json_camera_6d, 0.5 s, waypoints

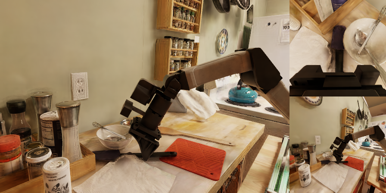R 5 189 571, -49 86 18, -2 -22 98, 38. Camera 336, 3 -97 -23
{"arm": {"position": [0.005, 0.189, 0.571], "rotation": [-0.873, -0.472, -0.125, -0.024, -0.215, 0.976], "gripper": 0.038}}

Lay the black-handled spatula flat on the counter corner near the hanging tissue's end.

{"arm": {"position": [-0.001, 0.188, 0.571], "rotation": [-0.862, -0.492, -0.123, -0.012, -0.222, 0.975], "gripper": 0.039}}
